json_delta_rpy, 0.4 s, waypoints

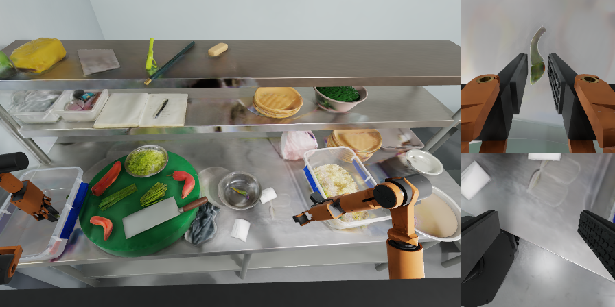R 387 -269 178, 34 18 -92, 46 -89 0, 72. L 473 676 19, 1 0 -100, 95 31 1, 20. Base. Camera 58 1 853, 66 -4 -75, -3 -100 2

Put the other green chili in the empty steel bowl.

{"right": {"position": {"x": 0.1, "y": 0.1, "z": 0.3}, "rotation": {"roll": -0.3, "pitch": 0.0, "yaw": -0.1}}, "left": {"position": {"x": 0.2, "y": 0.1, "z": 0.0}, "rotation": {"roll": -0.1, "pitch": 0.0, "yaw": -0.3}, "grip": 0.14}}
